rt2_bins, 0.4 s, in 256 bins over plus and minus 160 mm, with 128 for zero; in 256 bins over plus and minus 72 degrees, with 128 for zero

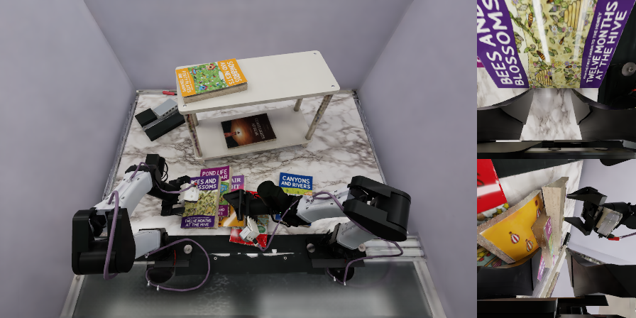R 154 63 74, 3 90 -44, 0 44 90, 56. L 163 245 33, -4 -57 -82, -100 6 0, 80. Camera -110 43 851, 49 -1 -87, -1 -100 0

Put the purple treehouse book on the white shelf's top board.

0 128 128 128 128 128 128 87 127 107 133 128 129 128 20
